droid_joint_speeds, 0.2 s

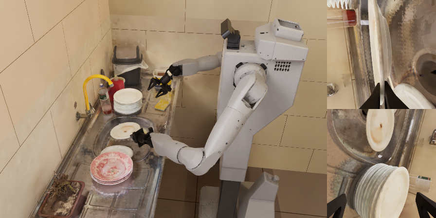R joints -5 -61 21 116 28 1 38, 556 -241 171, 63 48 -61, 55 29 79, 88. L joints 38 40 -75 -87 -33 13 -1, 647 34 13, 76 -54 -36, -30 20 -93, 5. Torso joints -161. Base. Head 0 44. Camera 233 1597 1315, 11 -82 -56, -99 -14 0

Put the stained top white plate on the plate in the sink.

[0.00, 0.00, 0.00, 0.00, 0.00, 0.00, 0.00, 0.00, -0.02, 0.05, 0.01, -0.04, -0.01, 0.03, -0.05, 1.00, 0.000, 0.000, 0.000, 0.00, 0.00, 0.00]
